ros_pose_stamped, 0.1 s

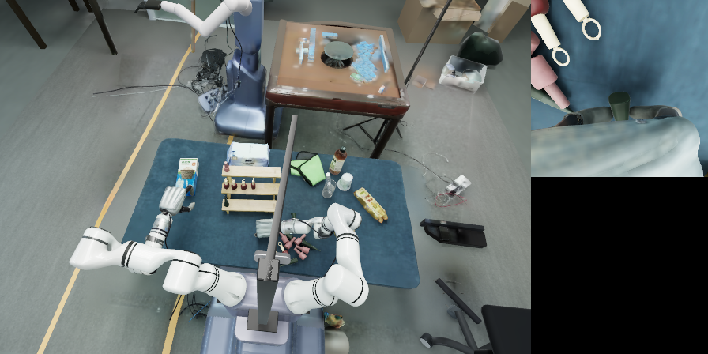R 325 24 24, 20 1 -98, -22 98 -3, 18, tips -2 103 116, -12 124 141, -19 82 91, -37 86 78, -52 84 64. L 325 333 304, 47 -39 -79, 88 23 41, 27, tips -30 93 118, -27 116 153, -7 83 92, 3 93 75, 22 92 73. Camera -185 -1 1327, 54 4 -84, 10 -99 2
right_pose: {position: {x: 0.3254, y: 0.0241, z: 0.0236}, orientation: {x: -0.110, y: 0.989, z: -0.005, w: 0.102}}
right_gripper: {position: 0.0177}
right_thumb: {thumb_x: -0.0017, thumb_y: 0.1029, thumb_z: 0.1157}
right_index: {index_x: -0.0120, index_y: 0.1243, index_z: 0.1414}
right_middle: {middle_x: -0.0187, middle_y: 0.0818, middle_z: 0.0906}
right_ring: {ring_x: -0.0374, ring_y: 0.0861, ring_z: 0.0780}
right_little: {little_x: -0.0515, little_y: 0.0837, little_z: 0.0640}
left_pose: {position: {x: 0.3245, y: 0.3327, z: 0.3040}, orientation: {x: 0.620, y: 0.715, z: 0.005, w: 0.322}}
left_gripper: {position: 0.0269}
left_thumb: {thumb_x: -0.0304, thumb_y: 0.0929, thumb_z: 0.1177}
left_index: {index_x: -0.0269, index_y: 0.1164, index_z: 0.1533}
left_middle: {middle_x: -0.0073, middle_y: 0.0825, middle_z: 0.0924}
left_ring: {ring_x: 0.0027, ring_y: 0.0928, ring_z: 0.0750}
left_little: {little_x: 0.0216, little_y: 0.0924, little_z: 0.0727}

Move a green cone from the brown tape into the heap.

right_pose: {position: {x: 0.3271, y: 0.0251, z: 0.0115}, orientation: {x: -0.112, y: 0.988, z: -0.005, w: 0.106}}
right_gripper: {position: 0.0000}
right_thumb: {thumb_x: -0.0018, thumb_y: 0.1029, thumb_z: 0.1158}
right_index: {index_x: -0.0120, index_y: 0.1238, index_z: 0.1412}
left_pose: {position: {x: 0.3245, y: 0.3328, z: 0.3038}, orientation: {x: 0.620, y: 0.715, z: 0.005, w: 0.322}}
left_gripper: {position: 0.0311}
left_thumb: {thumb_x: -0.0303, thumb_y: 0.0932, thumb_z: 0.1171}
left_index: {index_x: -0.0267, index_y: 0.1158, index_z: 0.1531}
